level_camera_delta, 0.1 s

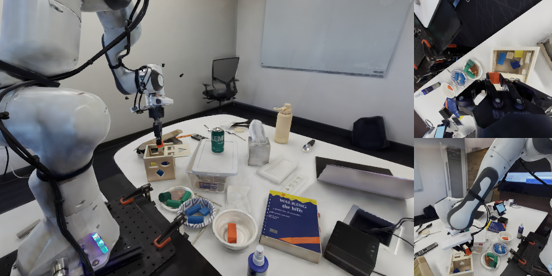R -237 438 841, 3 95 -33, -14 33 94, 30. Camera 646, -1 45 89, 100 2 0

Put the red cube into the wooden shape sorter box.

R495506517499498498470
